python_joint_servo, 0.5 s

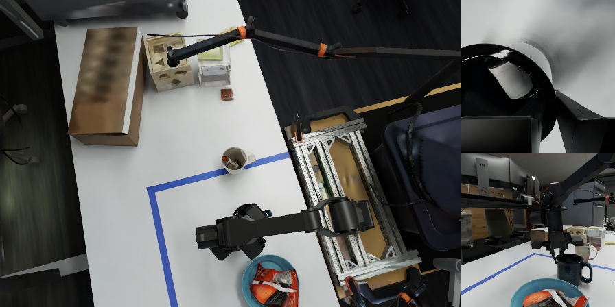R joints -7 119 92 -67 2 -124, 373 -57 84, -8 -3 -100, 89 45 -8, 8. Camera 403 -43 1078, -7 -25 -96, -96 27 0
arm.servo_j([-0.130, 2.082, 1.611, -1.173, 0.043, -2.169])
arm.gripper.move(0.008)

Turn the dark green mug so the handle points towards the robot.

arm.servo_j([-0.133, 2.088, 1.607, -1.161, 0.045, -2.161])
arm.gripper.move(0.032)
